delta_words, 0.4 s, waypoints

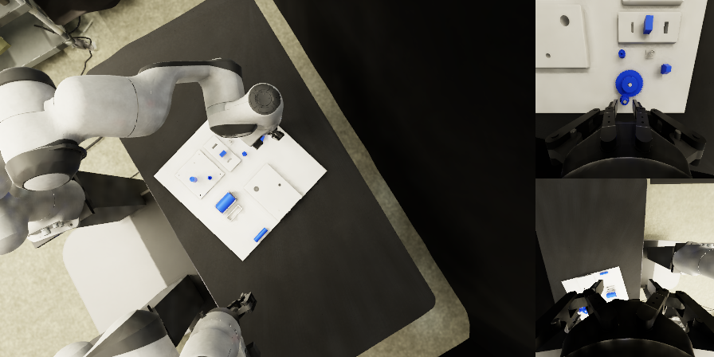R -91 862 -251, 1 100 2, -85 1 -53, 85. L -6 1124 214, 0 100 1, -72 0 69, 30. Camera 1176, 0 100 5, 100 0 0

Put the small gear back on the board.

L down 12 near 1 ccw 1 close 3
